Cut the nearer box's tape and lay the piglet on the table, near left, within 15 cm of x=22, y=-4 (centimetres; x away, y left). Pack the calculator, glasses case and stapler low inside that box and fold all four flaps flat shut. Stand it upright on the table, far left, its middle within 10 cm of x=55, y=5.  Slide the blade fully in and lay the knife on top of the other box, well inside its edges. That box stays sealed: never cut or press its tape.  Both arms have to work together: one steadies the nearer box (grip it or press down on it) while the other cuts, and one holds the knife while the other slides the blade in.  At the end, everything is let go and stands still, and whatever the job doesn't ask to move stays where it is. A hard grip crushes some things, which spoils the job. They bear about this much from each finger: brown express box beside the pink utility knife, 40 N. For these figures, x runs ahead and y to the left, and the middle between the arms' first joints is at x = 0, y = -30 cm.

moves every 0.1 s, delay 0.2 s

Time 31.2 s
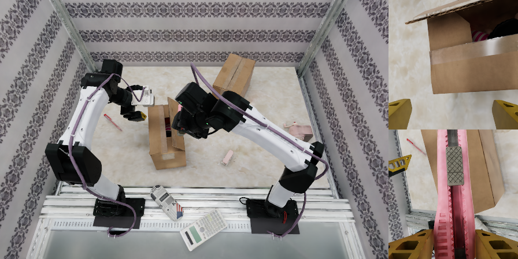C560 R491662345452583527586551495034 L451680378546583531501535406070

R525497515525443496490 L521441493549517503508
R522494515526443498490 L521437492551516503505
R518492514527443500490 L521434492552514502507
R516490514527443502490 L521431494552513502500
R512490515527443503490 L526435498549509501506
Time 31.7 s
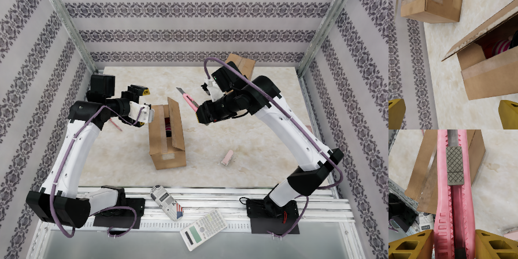C560 R510661356447582520573533560034 L459664370556559559480578441082

R509490518527443504490 L531437502547507501500
R505493524525447504490 L541449509538504499500
R505496527522451504490 L545458516530500497500
R499496519514467505490 L549472519520499496500
R495497510506481505490 L551485521512499496500
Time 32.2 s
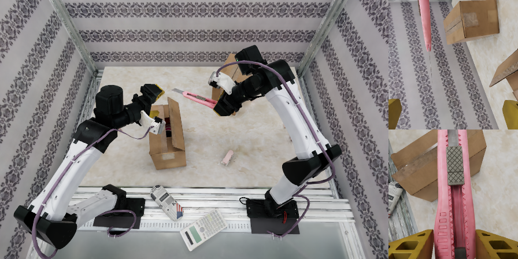C560 R518659366441580513534510594034 L473655367565536566470593478087

R492497499501490506490 L531484517509496495500
R490495498500493506490 L511475513509494493500
R490496500499494506490 L497464509510493491500
R490496500499494506490 L495463507509494491500
R490496500499495506490 L496465506508495491500
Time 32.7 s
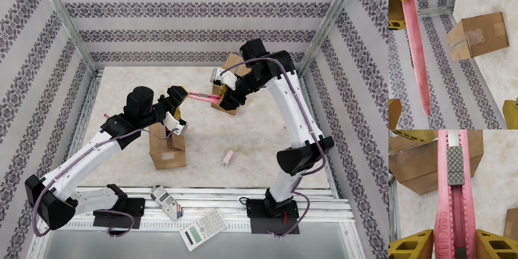C560 R520659370440579510518501598034 L490660370568537564464592485087

R490496500499495506490 L496465505508496491500
R490497501499495506490 L497465504508496491500
R490497501499495506490 L497465504508496491500
R490497500499495506490 L497465504508496491500
R490497501499495506490 L497465505508496491500
R490497501499495506490 L497465505508496491500
R490497500499495506490 L497466503508497491500
R490497501499495506490 L497468503507497492500
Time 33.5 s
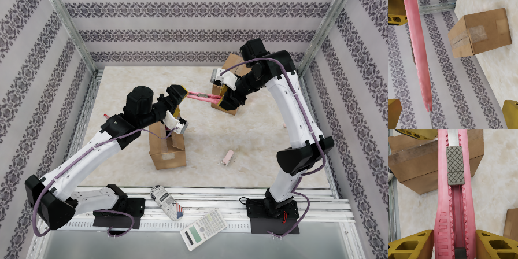C560 R520659370440579510518501598034 L490659371567535566465593485087

R490497501499495506490 L498469502507497492500
R490497501499495506490 L498469501507497492500
R490497501499495506490 L498469502507497492500
R490497501499495506490 L497470502507497493500
R491497501499496506490 L497470502507497493500
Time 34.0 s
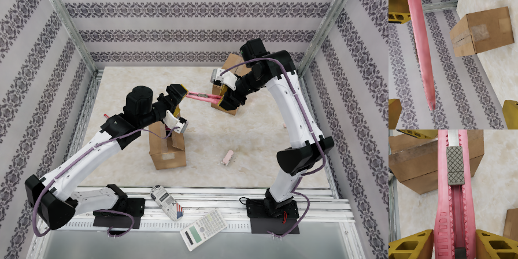C560 R520658370439579510517501599034 L490658372567534566466593486087

R493498501499497504490 L497470502507498493500
R495498501499498503490 L497470502507498493500
R497498501 L498470501507498493500
R498499500 L499470500507498493500
L498470501507498493500
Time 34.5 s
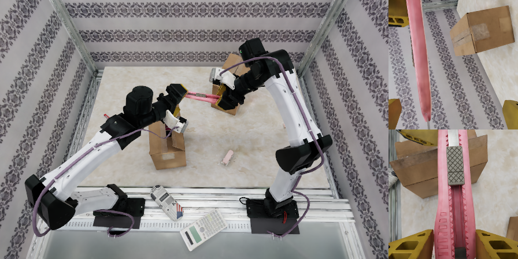C560 R518658370436577507514502599034 L490658372566534566466593486087

L497470501507498493500
L497470502507498493500
L501474509506498490500
L503479516506499488500
L505490515506499488500
L505505512505499491500
L507511505504500493500
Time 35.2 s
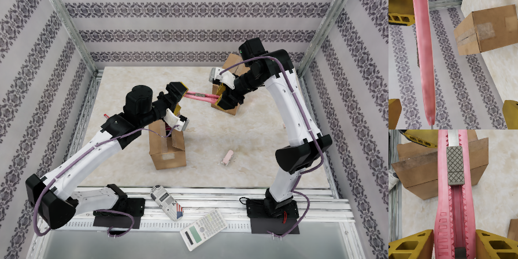C560 R517658370435576506513503599034 L490657374567530568470595488087

L509506503504500493500
L516499502504500493500
R500497500 L521498501503499494500
R495494501502499503490 L522498500502502495500
R489491501504497506490 L517497501501504496500
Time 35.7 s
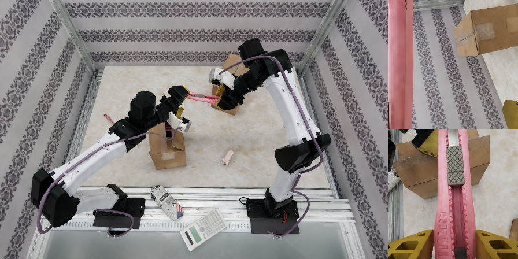C560 R518659369436577505513504599034 L494664375568527568473596490088

R485487502505496508490 L513495502500506496500
R481484502506495511490 L515496500499509497500
R477481502507494513490 L518496498499512497500
R473478502507492515490 L520496495498514498500
R469475501508491517490 L523497492498516498500
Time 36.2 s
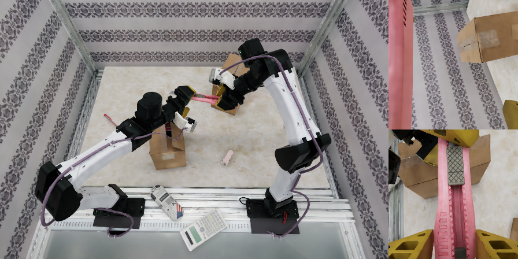C560 R518659369436577505513505599034 L497665377570525567475596491088

R465473501509490519490 L526497489498518499500
R466473501509490518490 L532499486498517499500
R468474502509490517490 L537500483498516499500
R469475502509491516490 L542501480498515499500
R469475501509490516490 L546502478499515499500
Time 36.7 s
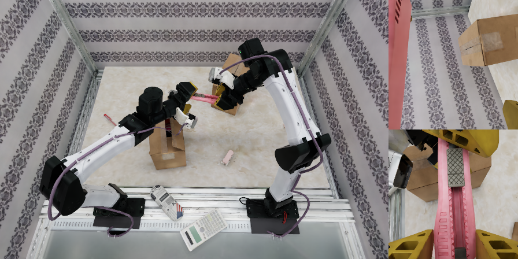C560 R516658370434575504512505599034 L499664380572525564476596491088

R469475500510490516490 L548501477499514499500
R469475500510490516490 L548501477499514499500
R469474500510489516490 L547501477499514500500
R469474499510489517490 L545500477499514500500
R467474498510489517490 L545500475500515499500
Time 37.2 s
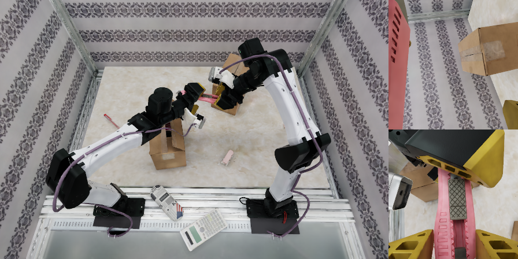C560 R517658370435575505514505599034 L506666380572525564475596489088

R465473496509488518490 L542499473500516499500
R464473496509487518490 L541499472500517499500
R464473496510487518490 L540499472499517499500
R464473496510487518490 L542499472499517499500
R464473496510487518490 L543499472499517499500
